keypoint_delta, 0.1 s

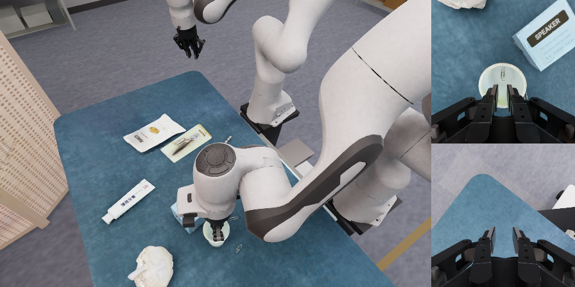R -98 582 933, 9 97 21, 93 -1 -37, 26. L 2 675 236, 1 100 0, -9 0 100, 14. Camera 795, 0 79 61, 100 0 0

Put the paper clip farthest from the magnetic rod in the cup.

R500500500500500500500500500 L512488512497499512502499492
